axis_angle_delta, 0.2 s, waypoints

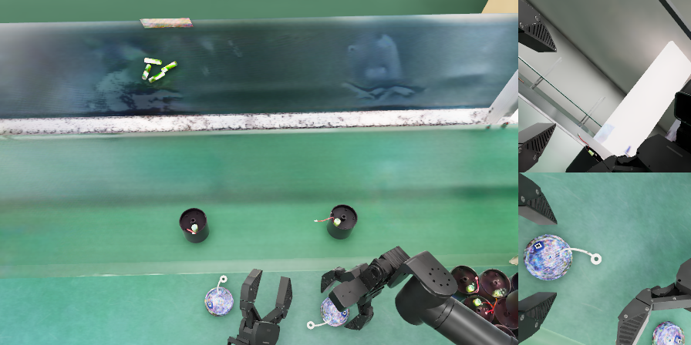R 302 -175 36, -18 30 -94, 86 50 0, 95. L 372 -16 153, 94 -26 24, 2 -66 -75, 98. Camera 59 23 1210, 48 -1 -88, -3 -100 0

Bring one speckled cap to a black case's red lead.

right position: -0.1 0.0 -1.1; rotation: -0.69 -0.28 0.67 0.7; gripper: 9.5
left position: 0.0 -0.1 0.1; rotation: -0.50 0.87 0.01 0.6; gripper: 9.8
